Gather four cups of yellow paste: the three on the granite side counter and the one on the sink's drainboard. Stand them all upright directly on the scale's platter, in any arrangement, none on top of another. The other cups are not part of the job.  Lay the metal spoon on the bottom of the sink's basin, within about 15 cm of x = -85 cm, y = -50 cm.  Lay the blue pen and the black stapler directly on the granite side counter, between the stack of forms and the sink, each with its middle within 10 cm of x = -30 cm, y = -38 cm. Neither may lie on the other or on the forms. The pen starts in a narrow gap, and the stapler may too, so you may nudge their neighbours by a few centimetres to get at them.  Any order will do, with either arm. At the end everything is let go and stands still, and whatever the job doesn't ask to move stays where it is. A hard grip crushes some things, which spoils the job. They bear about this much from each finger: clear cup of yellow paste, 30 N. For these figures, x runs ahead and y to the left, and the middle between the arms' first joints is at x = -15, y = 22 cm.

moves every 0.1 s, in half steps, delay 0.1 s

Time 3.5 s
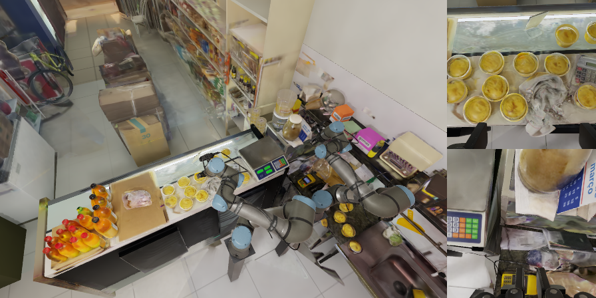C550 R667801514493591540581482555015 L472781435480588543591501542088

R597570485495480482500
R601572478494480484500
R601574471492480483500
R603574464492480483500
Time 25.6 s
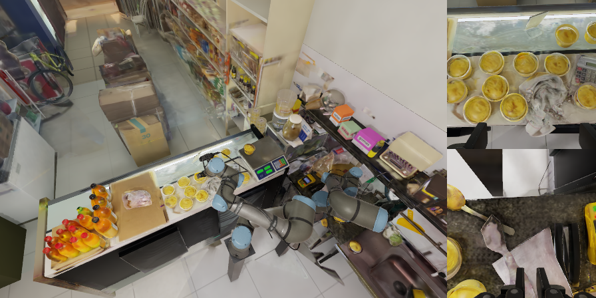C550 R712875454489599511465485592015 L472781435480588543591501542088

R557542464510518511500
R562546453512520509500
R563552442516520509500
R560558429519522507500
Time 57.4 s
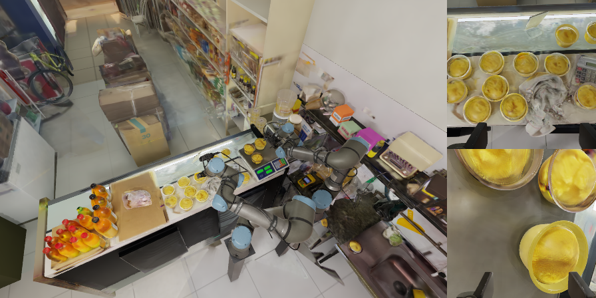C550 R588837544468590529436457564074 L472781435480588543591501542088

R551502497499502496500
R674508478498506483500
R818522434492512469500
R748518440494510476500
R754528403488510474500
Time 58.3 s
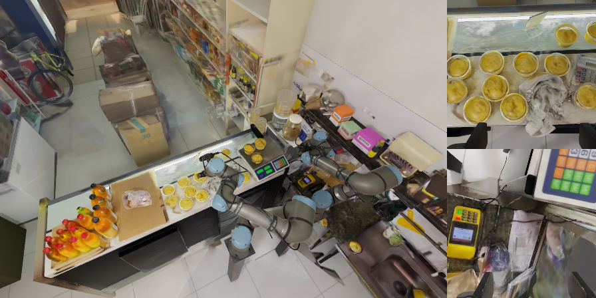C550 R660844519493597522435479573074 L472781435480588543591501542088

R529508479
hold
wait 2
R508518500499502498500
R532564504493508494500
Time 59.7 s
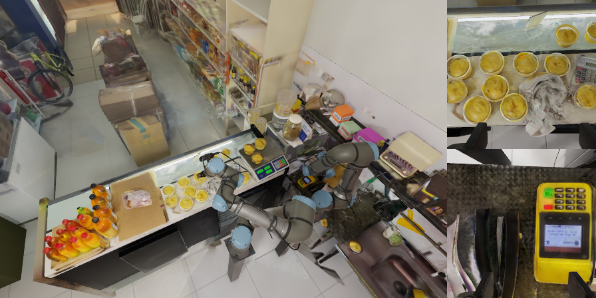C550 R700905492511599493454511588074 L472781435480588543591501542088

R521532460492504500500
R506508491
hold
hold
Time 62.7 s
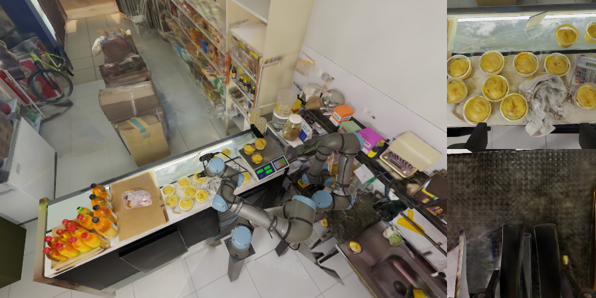C550 R703921485510599489458514589059 L472781435480588543591501542088

R492480498
R488476497
R483472495
R481474495
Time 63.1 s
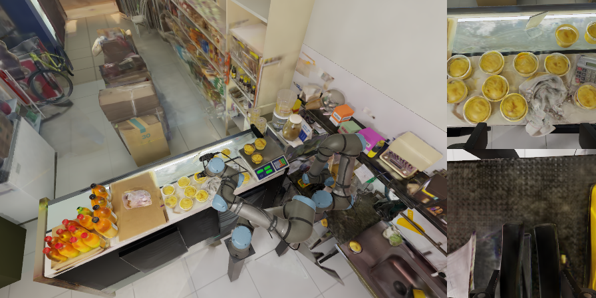C550 R702917485510599489458514589059 L472781435480588543591501542088

R486482496
R486484498
R483482495
R485484496
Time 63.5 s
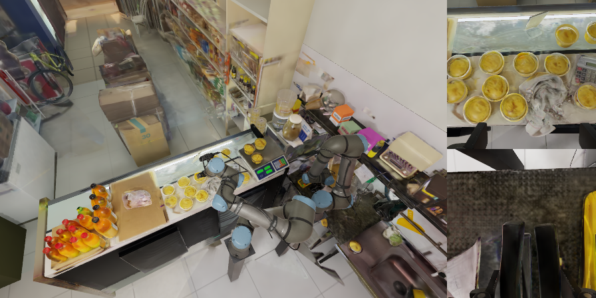C550 R699914484510599489458514589059 L472781435480588543591501542088

R486484496
R485482496
R486484496
R486482496
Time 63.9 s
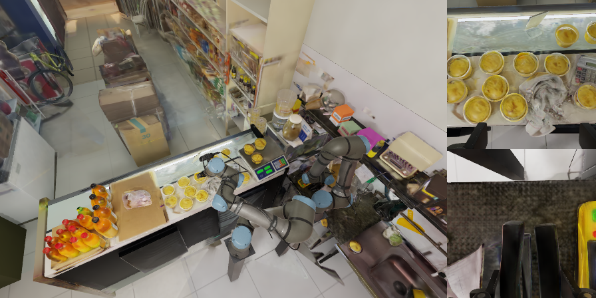C550 R696911484510599489457514589059 L472781435480588543591501542088

R487480494
R485470496
R486470496
R490468497
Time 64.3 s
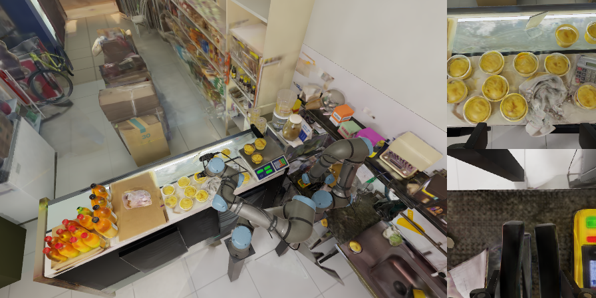C550 R694906483510599489458514589059 L472781435480588543591501542088

R492468498
R496480499
R498480499
R500476500
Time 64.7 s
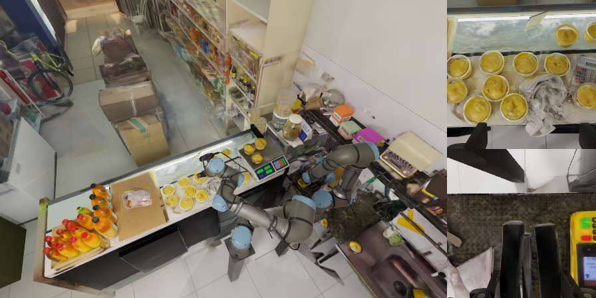C550 R693902483510599489458514589059 L472781435480588543591501542088

R499478502
R499490502
hold
hold
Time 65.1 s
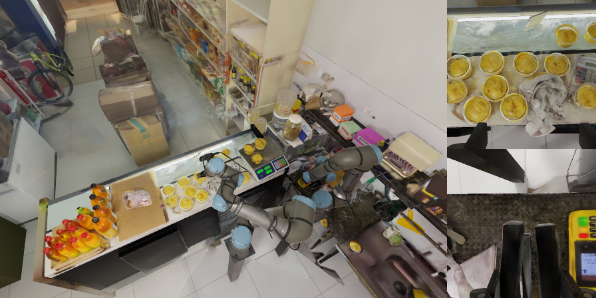C550 R693899483510599489458514589059 L472781435480588543591501542088

hold
R507496496501502498490
R529482479501510498490
R559464450499518498490
R586448418496528499490
R597440387494532498490
R596436358494538498490
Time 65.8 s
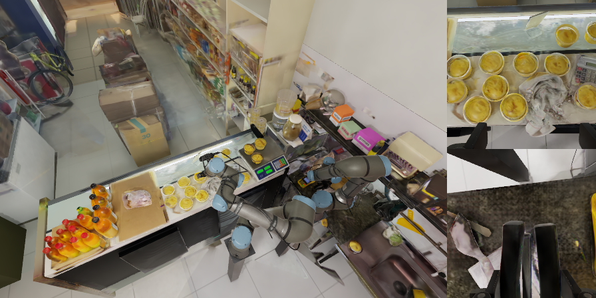C550 R706891470509599486472516595059 L472781435480588543591501542088

R582436336494540498490
R562440322494542500490
R538448320494540500490
R515460330496536501490
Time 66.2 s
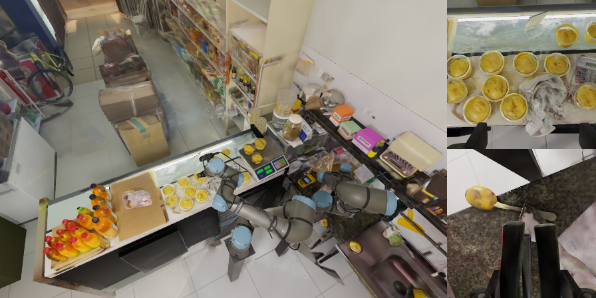C550 R718880439505598480497520598059 L472781435480588543591501542088

R496472352496532501490
R487480387498524501490
R488488428498516501490
R494496469498506499490
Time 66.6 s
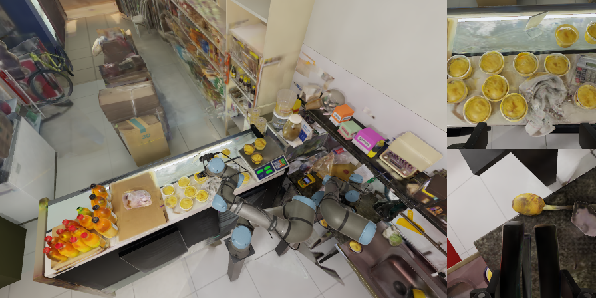C550 R717876417501598478513522597059 L472781435480588543591501542088

R498500491
hold
hold
hold
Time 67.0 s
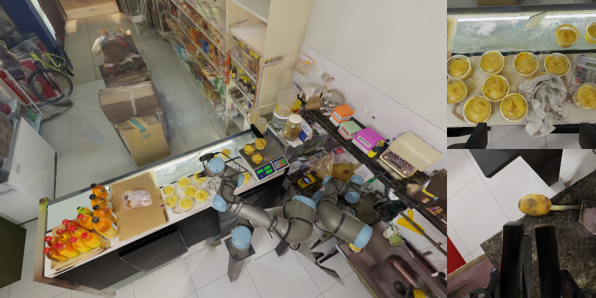C550 R717876416501597477514523596059 L472781435480588543591501542088

hold
R502502501
R505504503501498502490
R512506508503494503490
R520510512503490503490
R530512518503486503490
R538518519505484503490
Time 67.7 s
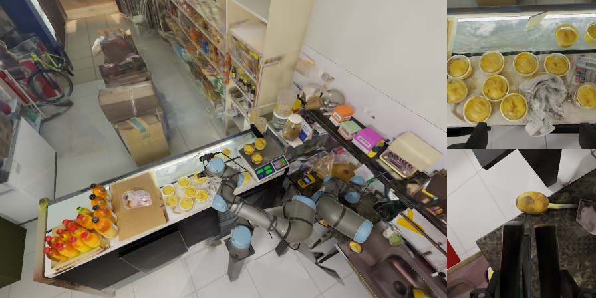C550 R720878418501598479508521597059 L472781435480588543591501542088

R545522518505482503490
R548528515508480502490
R553534512506478502490
R559542505508476502490
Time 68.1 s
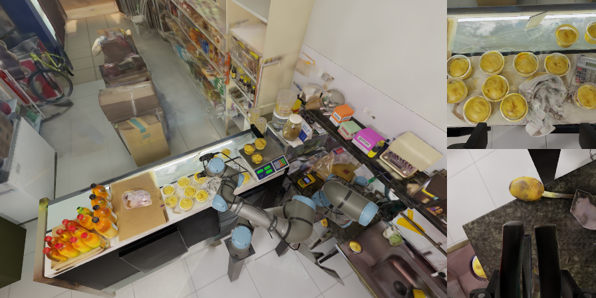C550 R729882420502599483496517598059 L472781435480588543591501542088

R560548500506474502490
R560554491506474502490
R558558485504474499490
R556562478504474499490
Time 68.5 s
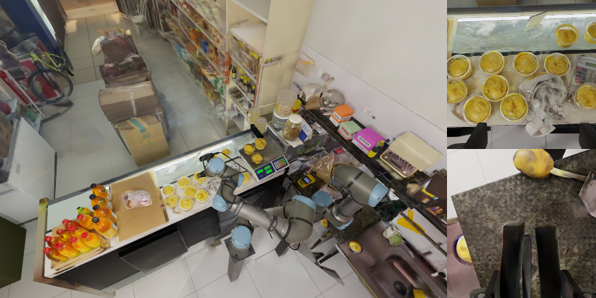C550 R740892419504599487480514597059 L472781435480588543591501542088

R549564472504474499490
R542566466502474499490
R536564460501476496490
R530562458501476496490
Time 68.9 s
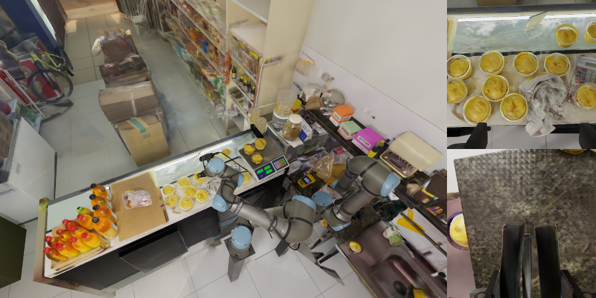C550 R748904413507599489464512592059 L472781435480588543591501542088

R524558457501478496490
R517554461501480498490
R509546465499484498490
R506536471499488498490
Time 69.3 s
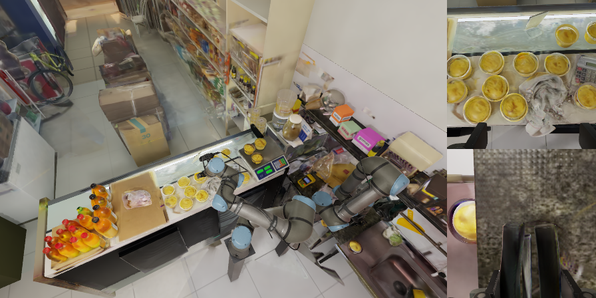C550 R752913406510599491453513587059 L472781435480588543591501542088

R504526478501492498490
R502516486
R501508496
hold
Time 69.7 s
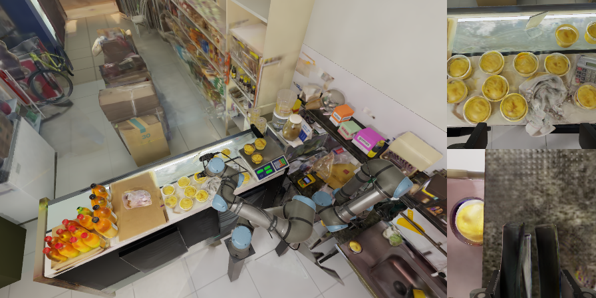C550 R752917403511599491450514586059 L472781435480588543591501542088

hold
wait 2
R500510500
R500520500
R500526500
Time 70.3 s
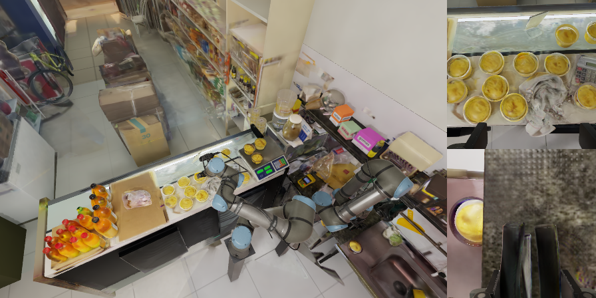C550 R752919403511599491450513586059 L472781435480588543591501542088

R500522500
R500516500
R500512500
R500508500
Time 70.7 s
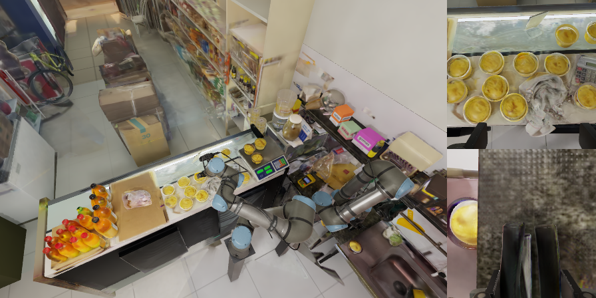C550 R752922403511599491450513586059 L472781435480588543591501542088

R500506500
R500502500500498500518
R500502500500498500518
R500500500500500500518
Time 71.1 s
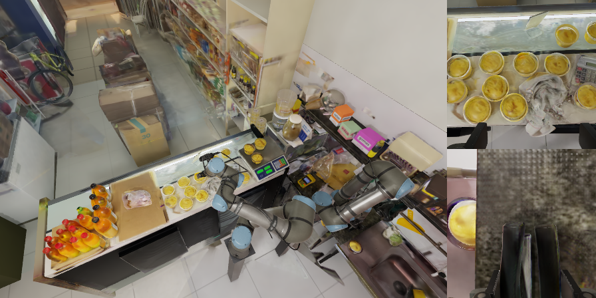C550 R752923403512599491449513585066 L472781435480588543591501542088

R500500500500500500510
R500498500
R500496500
R500488500
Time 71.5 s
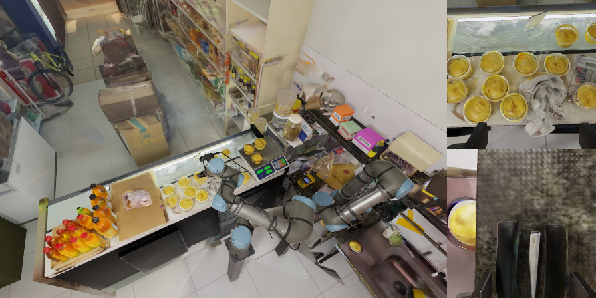C550 R752922403512599491449513585077 L472781435480588543591501542088

R500482500
R500472500
R500470500
R498478499
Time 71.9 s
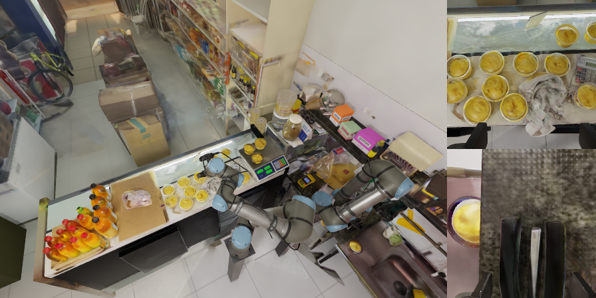C550 R752918403512599491449513585077 L472781435480588543591501542088

R500478500
R498476499
R500478500
R498492499
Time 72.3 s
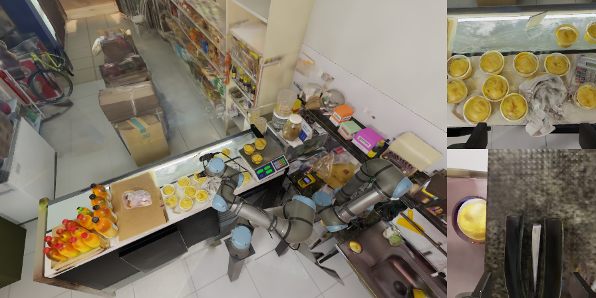C550 R752914403512599491449513585077 L472781435480588543591501542088

hold
hold
hold
R498500499500500500460
R500500500500500500460
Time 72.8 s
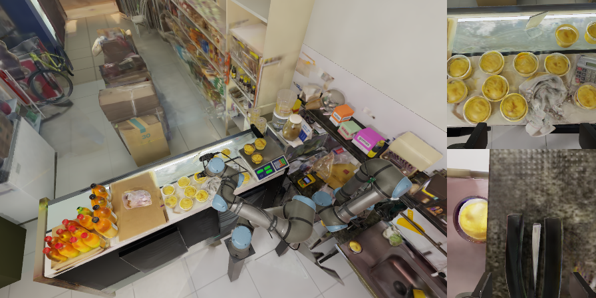C550 R752914403512599491449513585075 L472781435480588543591501542088

R500500500500500500460
R500500500500500500460
R500500500500500500476
R500500500500500500485
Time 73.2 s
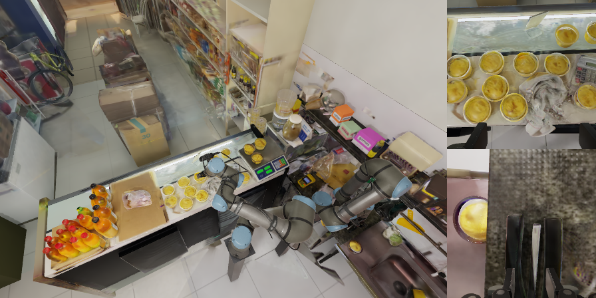C550 R752914403512599491449513585019 L472781435480588543591501542088

hold
hold
R497500505495496503500
R483498518487486509500
R468492533474470514500
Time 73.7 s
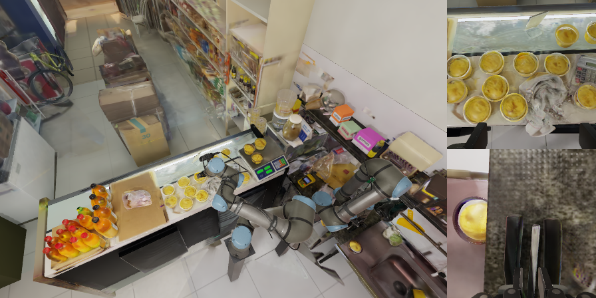C550 R751914404510599489447515583019 L472781435480588543591501542088

R456482542462456517500
R454474541454446517500
R460464535451442514500
R470460525454444510500
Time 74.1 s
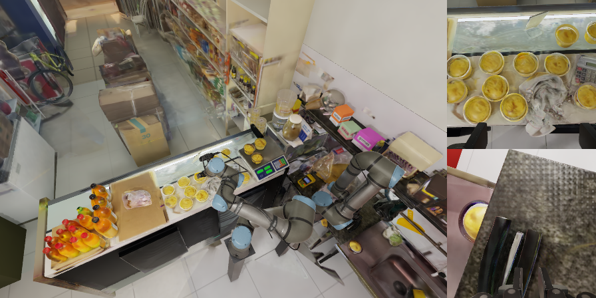C550 R743910411506593465422527557019 L472781435480588543591501542088

R481462518461454506500
R491474512475470501500
R497488505490486499500
R500496500
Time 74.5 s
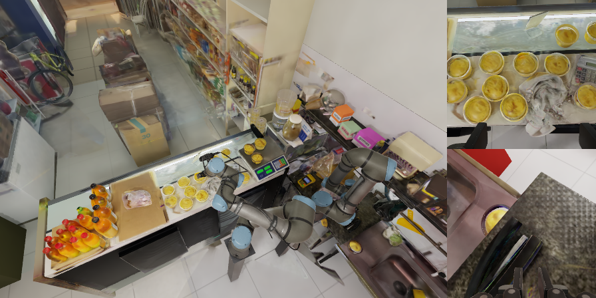C550 R740905413514586450411533532019 L472781435480588543591501542088

hold
hold
hold
R489510511497496510500
R454534533493486535500
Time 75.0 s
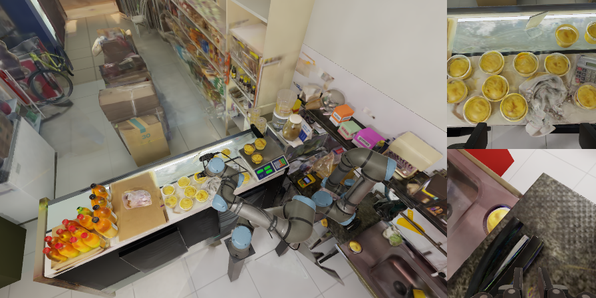C550 R740905413513586451411532532019 L472781435480588543591501542088

R409560560486476567500
R371568573480472588500
R356556573479476592500
R366534559482484582500
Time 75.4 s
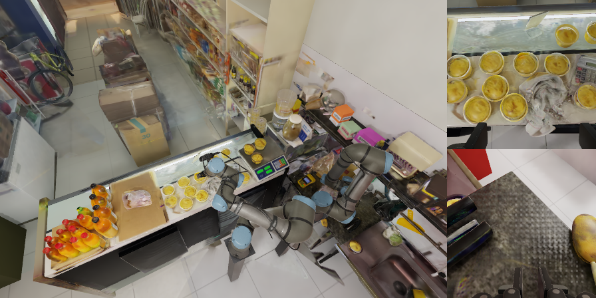C550 R720916425481579441402488516019 L472781435480588543591501542088

R407516539487492555500
R458506518493496525500
R491502504498498506500
hold
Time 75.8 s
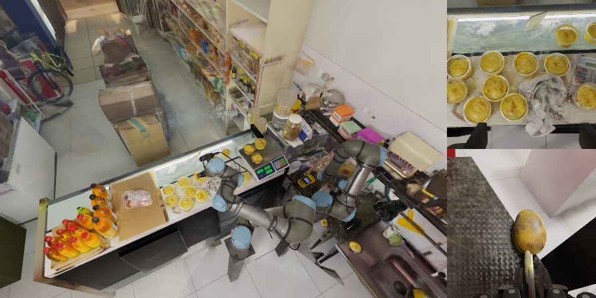C550 R708918430465569436407466514019 L472781435480588543591501542088

hold
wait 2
R496506493
R493512486
R491516481
